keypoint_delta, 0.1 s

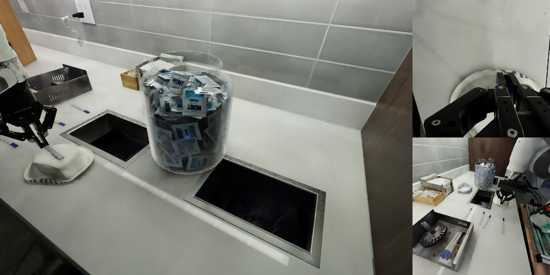R -430 351 418, 0 100 0, 56 0 83, 9. Camera 395, 2 61 79, 100 -3 0

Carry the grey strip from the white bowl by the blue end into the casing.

R500479501505499507496499492
